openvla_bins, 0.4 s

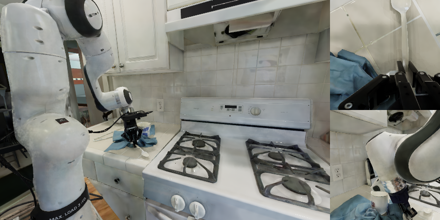R -173 205 781, 27 96 -8, -79 17 -59, 7. Camera 396, -4 -97 -22

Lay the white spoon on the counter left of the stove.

128 121 128 128 127 128 102
